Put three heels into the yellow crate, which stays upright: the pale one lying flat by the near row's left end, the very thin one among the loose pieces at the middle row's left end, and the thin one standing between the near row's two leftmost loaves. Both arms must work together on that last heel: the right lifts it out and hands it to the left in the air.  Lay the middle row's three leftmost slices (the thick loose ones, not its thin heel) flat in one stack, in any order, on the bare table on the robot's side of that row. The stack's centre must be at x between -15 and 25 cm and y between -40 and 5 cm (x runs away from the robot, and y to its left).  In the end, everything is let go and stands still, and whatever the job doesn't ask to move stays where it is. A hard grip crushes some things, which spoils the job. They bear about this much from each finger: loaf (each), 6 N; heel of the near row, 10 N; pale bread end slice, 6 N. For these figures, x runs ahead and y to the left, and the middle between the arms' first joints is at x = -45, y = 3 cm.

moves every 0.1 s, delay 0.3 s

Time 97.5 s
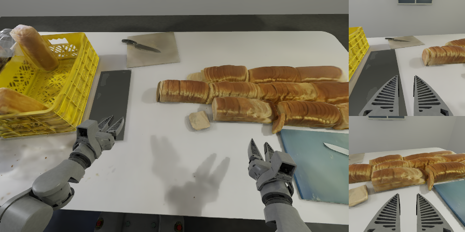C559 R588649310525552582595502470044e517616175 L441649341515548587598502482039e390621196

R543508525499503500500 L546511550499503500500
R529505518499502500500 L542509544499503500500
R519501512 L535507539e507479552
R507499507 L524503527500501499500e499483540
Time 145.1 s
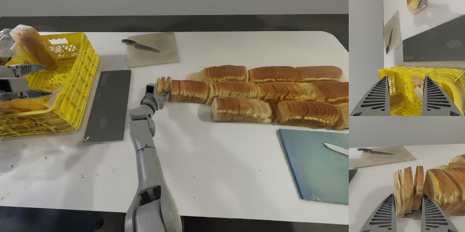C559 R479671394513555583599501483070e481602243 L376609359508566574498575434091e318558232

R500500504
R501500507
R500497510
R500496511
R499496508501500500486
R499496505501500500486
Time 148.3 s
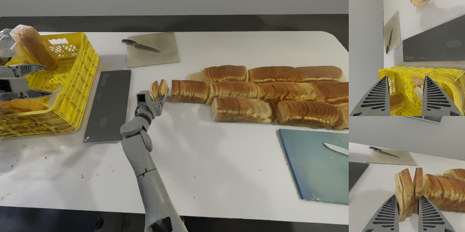C559 R477662377513546588597474499052e493615223 L376609359508566574498575434091e318558232

R514503477506485471500
R513503478506484471500
R513502478505484470500
R513500479506484470500e541491488
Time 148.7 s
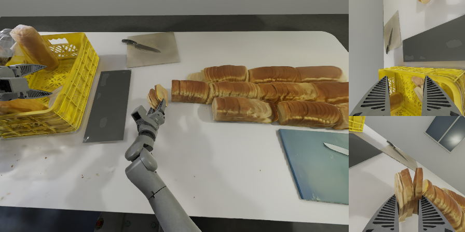C559 R479663368510537593580442515052e507618215 L376609359508566574498575434091e318558232

R514498481506485471500e539488489
R512502478505485471500
R512502479505485472500
R514497484506486473500
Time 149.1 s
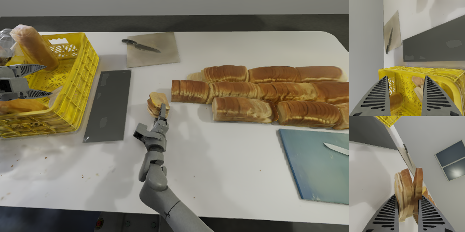C559 R481664359501528596544414525052e524615210 L376609359508566574498575434091e318558232

R512500490505491482500
R510503494503496490500
R504505497502498496500
R502507497
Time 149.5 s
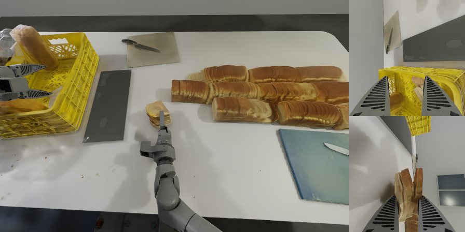C559 R483667349490525596504403526052e537609206 L376609359508566574498575434091e318558232

R501504499
R500502499
hold
hold
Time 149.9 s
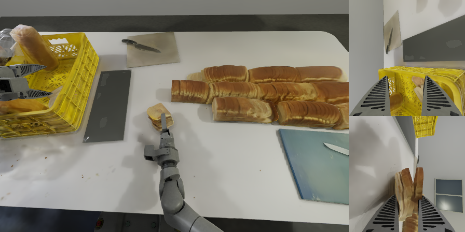C559 R485669348488524597497403523052e538608206 L376609359508566574498575434091e318558232

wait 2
R499501499500500500518
R499501499500500500518
R500500500500501500511
hold
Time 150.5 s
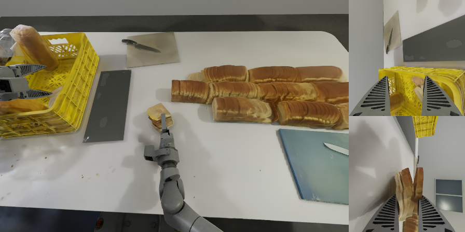C559 R485669347488524596497403523055e538608206 L376609359508566574498575434091e318558232

hold
hold
hold
R502499494
